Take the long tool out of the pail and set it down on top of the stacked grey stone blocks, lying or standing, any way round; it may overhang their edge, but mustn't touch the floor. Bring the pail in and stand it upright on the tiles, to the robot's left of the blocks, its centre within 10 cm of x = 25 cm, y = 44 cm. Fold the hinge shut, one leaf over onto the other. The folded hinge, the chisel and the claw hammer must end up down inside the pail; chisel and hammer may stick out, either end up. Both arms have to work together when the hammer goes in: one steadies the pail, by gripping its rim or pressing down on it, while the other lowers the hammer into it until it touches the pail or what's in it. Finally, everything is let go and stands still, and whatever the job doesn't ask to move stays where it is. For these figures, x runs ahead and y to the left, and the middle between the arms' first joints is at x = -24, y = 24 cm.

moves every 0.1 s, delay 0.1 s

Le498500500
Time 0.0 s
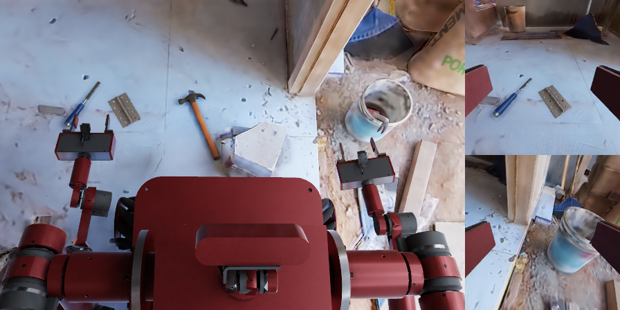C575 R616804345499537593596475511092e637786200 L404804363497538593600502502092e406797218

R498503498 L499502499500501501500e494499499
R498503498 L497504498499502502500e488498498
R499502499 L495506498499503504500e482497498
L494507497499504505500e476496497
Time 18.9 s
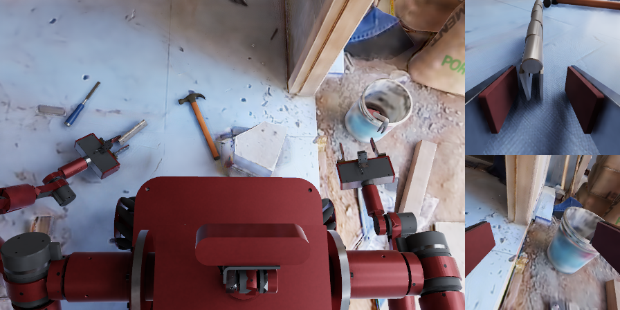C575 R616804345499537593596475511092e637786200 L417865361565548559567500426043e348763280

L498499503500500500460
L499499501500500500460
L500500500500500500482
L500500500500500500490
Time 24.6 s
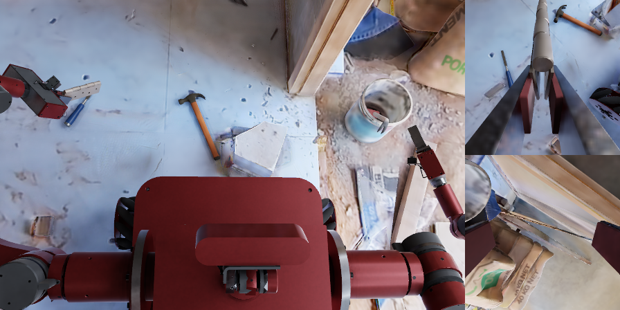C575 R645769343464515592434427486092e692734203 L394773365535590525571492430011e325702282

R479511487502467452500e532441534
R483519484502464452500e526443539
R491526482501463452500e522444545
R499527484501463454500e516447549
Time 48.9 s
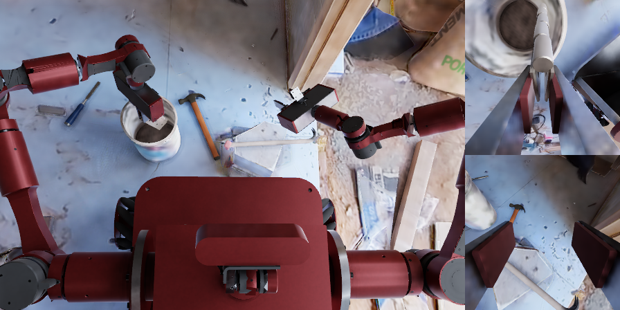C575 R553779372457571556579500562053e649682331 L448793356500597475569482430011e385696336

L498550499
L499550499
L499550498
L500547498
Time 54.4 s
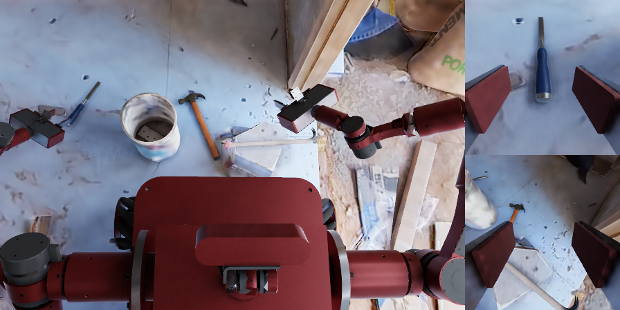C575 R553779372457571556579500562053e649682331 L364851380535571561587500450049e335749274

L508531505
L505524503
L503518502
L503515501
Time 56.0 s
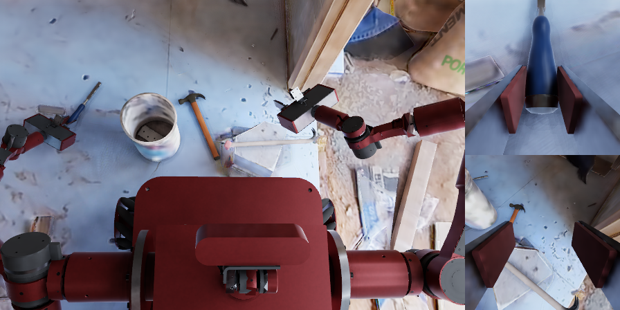C575 R553779372457571556579500562053e649682331 L367861381535571561588499452026e342756277

L503442497499500502490
L510448498498501504490
L508466495498500503490
L514467497498501502490
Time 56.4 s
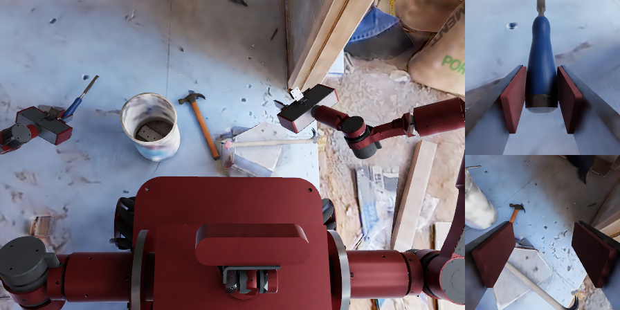C575 R553779372457571556579500562053e649682331 L373840378533574558587499451026e331728285

L511470495497500502490
L515460494496500503490
L513469497498500502490
L517464496497500503490
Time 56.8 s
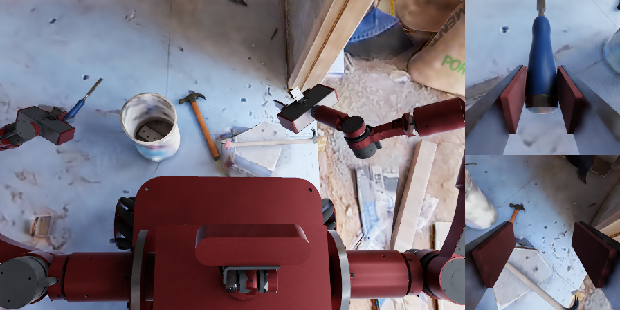C575 R553779372457571556579500562053e649682331 L378827375531578555587500451026e335701300

L528455484493500504490
L533447484492501505490
L531445487493501505490
L532447485493501505490
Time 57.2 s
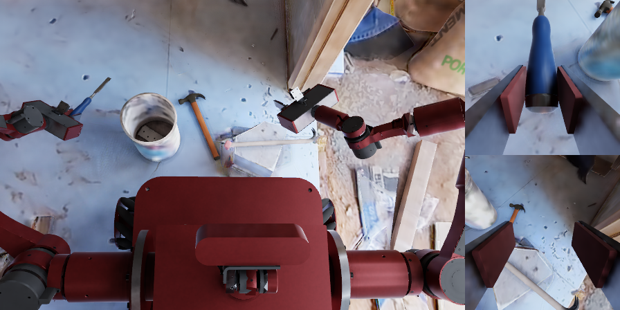C575 R553779372457571556579500562053e649682331 L391808366525586544587499451026e352672312

L533448484493501505490e569428515
L534450482492501505490e574432506
L540459479491503507490
L545468475490502508490
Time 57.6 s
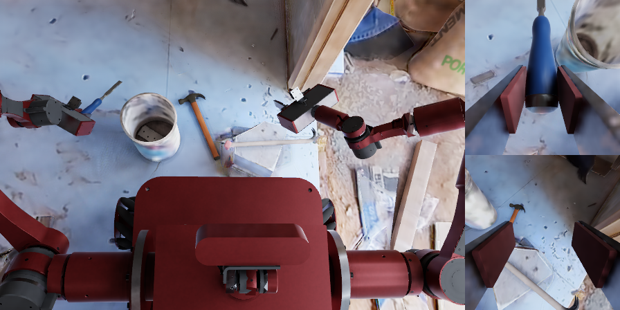C575 R553779372457571556579500562053e649682331 L406788358519593532587499451026e382646316

L549476472489501508490
L551482471488501507490
L551499480484501510490
L551514489481502512490
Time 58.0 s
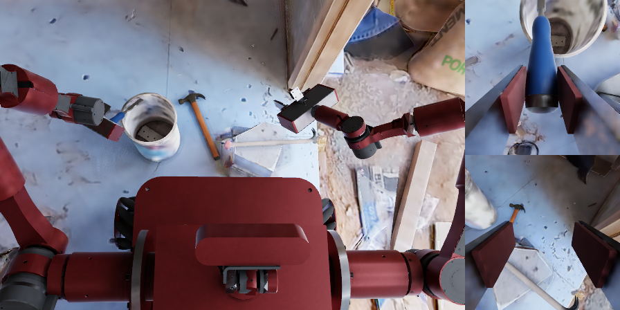C575 R553779372457571556579500562053e649682331 L428781346507599512588500452026e414638317

L539533505480502512490e542543530
L525547518480501511490e518566545
L517552518484501509490
L514551514487500507490
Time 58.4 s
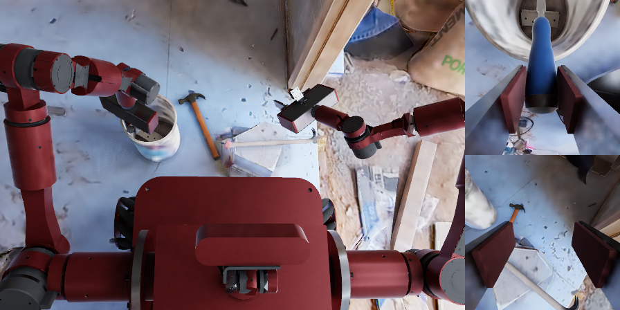C575 R553779372457571556579500562053e649682331 L441798352491598485587500450026e430657329

L511549513490500506490e498570528
L509548512492500504490e491570523
L507541507494500502490
L503532503496500502490
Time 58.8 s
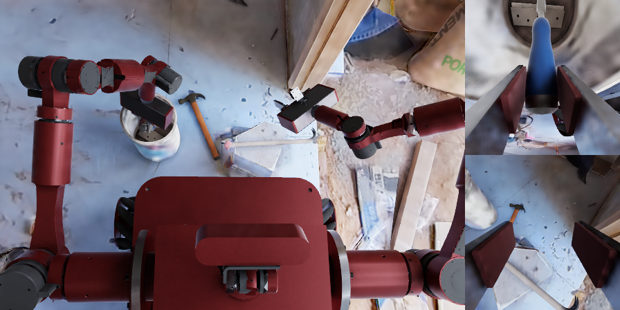C575 R553779372457571556579500562053e649682331 L445817358484595473587500451026e431683338

L501523500e491530505
L500517500e486520504
L500509499
L500500500500500500490
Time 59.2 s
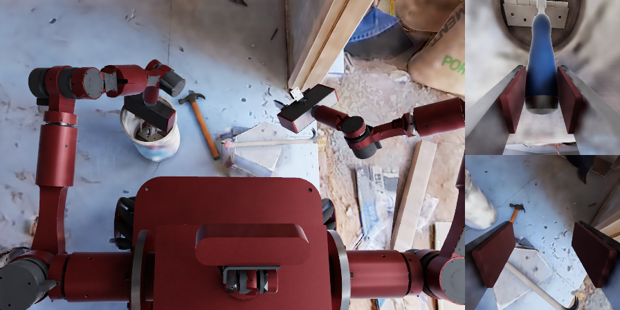C575 R553779372457571556579500562053e649682331 L446823358484594471587500450026e430693340

L500500500500500500490
L499502503
hold
hold
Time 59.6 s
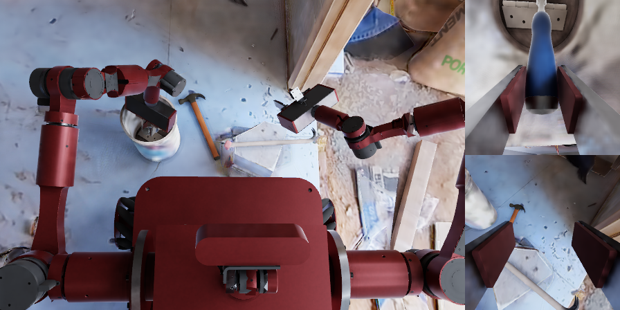C575 R553779372457571556579500562053e649682331 L446823358483594471587500450026e430693340

hold
L500500500500500500525
L500500500500500500525
L500500500500500500513
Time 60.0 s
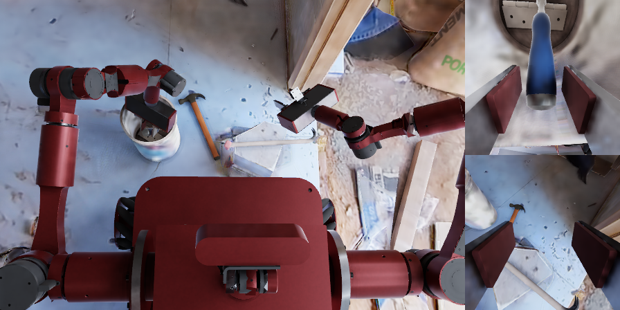C575 R553779372457571556579500562053e649682331 L446823358483594471587500450051e430693340

hold
hold
hold
L500486500
L501472500
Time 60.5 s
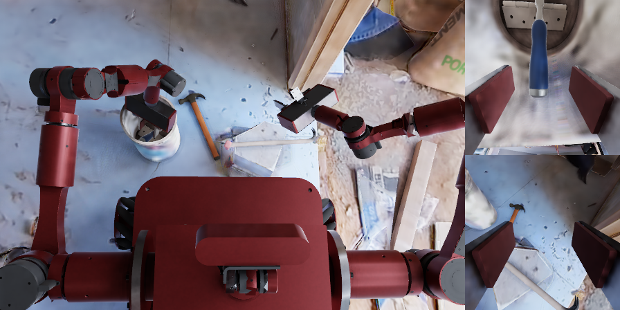C575 R553779372457571556579500562053e649682331 L445822358483594471586500449051e429690340

L503458501501499500500
L504449501501498500500e482462494
L524456502503488498500e487470494
L542468502506479497500
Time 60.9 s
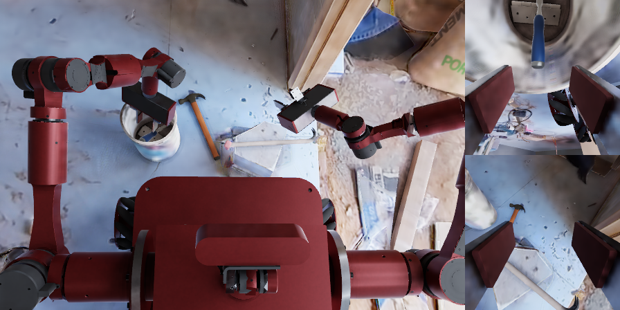C575 R553779372457571556579500562053e649682331 L450803359486595472591501458050e428678338

L554484502507475497500
L560496503508473497500e514498497
L562500501508472496500e514502497
L562500501508472496500
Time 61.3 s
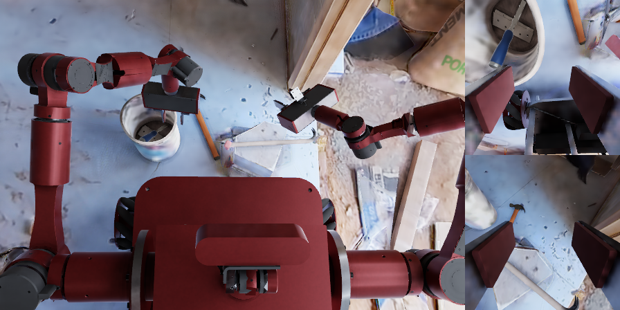C575 R553779372457571556579500562053e649682331 L475799359502598481600498499050e434673335

L559510501507473497500
L556519502507475497500e533513494
L539538500505483498500e522531502
L523553499503491498500
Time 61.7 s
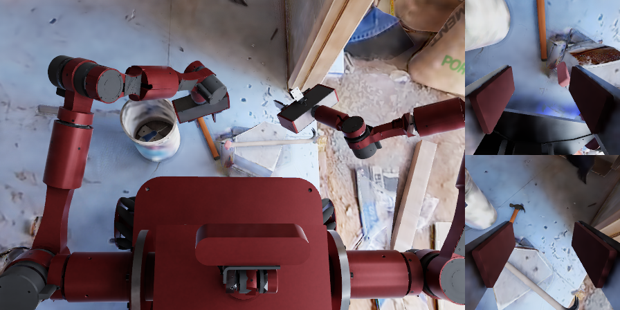C575 R553779372457571556579500562053e649682331 L498807360511599493594492534050e446679333

L510561498501495499500
L502562498
L500557496e501554504
L500551497e499551501
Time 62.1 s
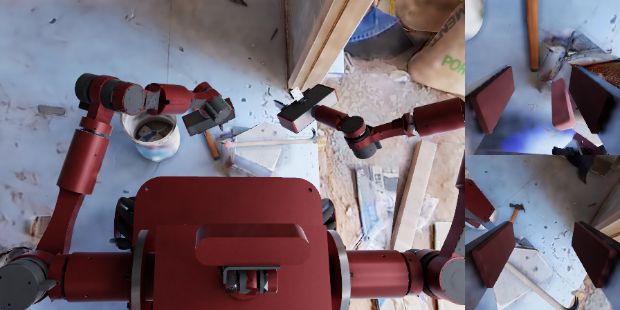C575 R553779372457571556579500562053e649682331 L500833360511599495592491538050e451698334

L500537496
L500524497
L501512499
L500503499
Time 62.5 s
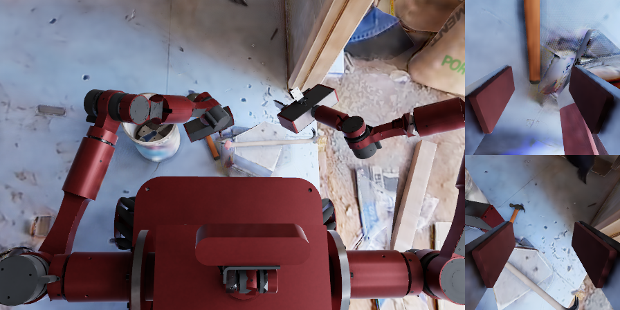C575 R553779372457571556579500562053e649682331 L501844359512599494592491539050e451711334

hold
hold
L499513500500500500494
L498526499500501500494
L498534497500501500494
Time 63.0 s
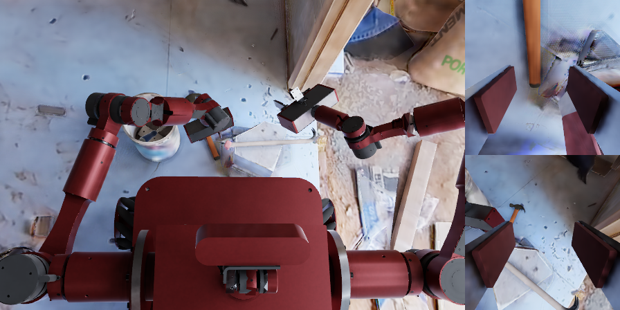C575 R553779372457571556579500562053e649682331 L500849360512599495592491538045e452717333

L498539496500500500495
L498532496
L499523497
L500518497
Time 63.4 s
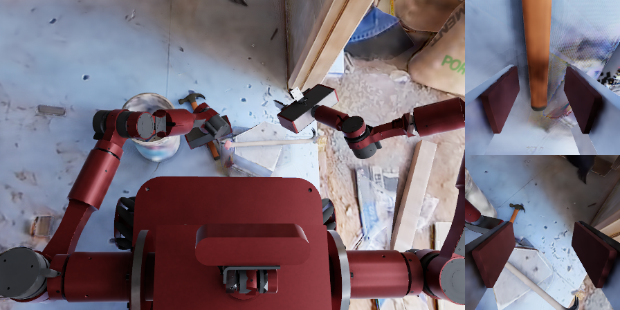C575 R553779372457571556579500562053e649682331 L500862360512599495592490538041e452730330

L500515498
L500508498499500500460
L500502499499500500460
L500501500500500501478
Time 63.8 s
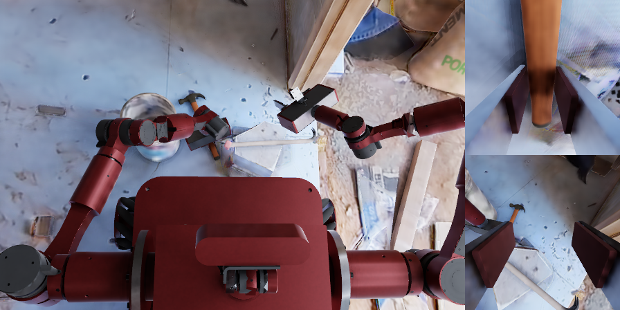C575 R553779372457571556579500562053e649682331 L499866359512599495592491539023e452735328

L500500500500500500478
L500500500500500500478
hold
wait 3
L500486500
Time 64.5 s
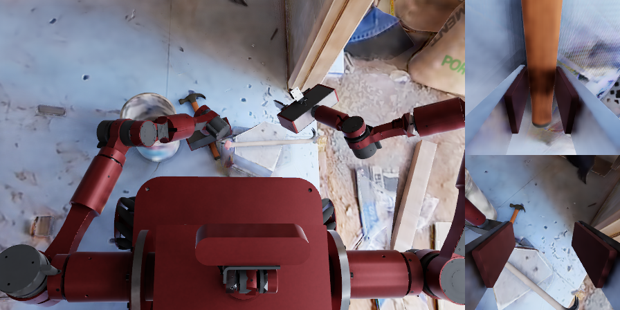C575 R553779372457571556579500562053e649682331 L500866359512599495592491539023e453732328

L500472500502500500490
Re511515498 L500455503503500501490
Re513519498 L500444504503500502490
L498443510505500503490
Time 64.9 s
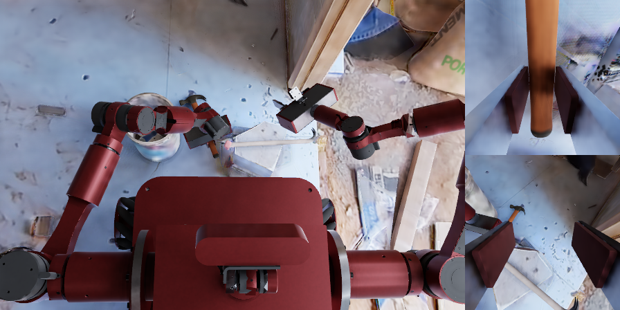C575 R553779372456571556579500562053e650684331 L499849358509600497592492539023e455715331

L495444516507500504490
L490447526510499506490
Re512519497 L487451534512499509490
Re513520497 L485457540513499510490
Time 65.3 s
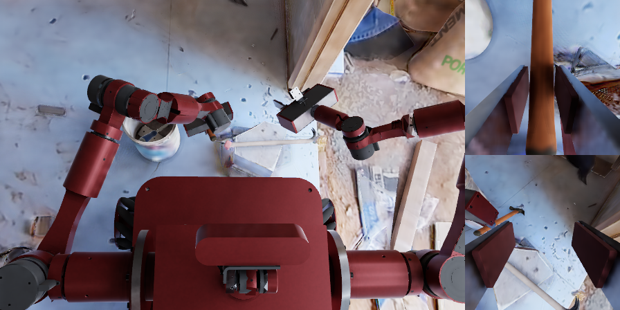C575 R552779372456571556578499562053e651686331 L496827368501599510592496538023e460693329

R502501500 L483463543513500509490
L481469546512500508490
L480474548510499506490
Re509517497 L480472545507504504490e483492509
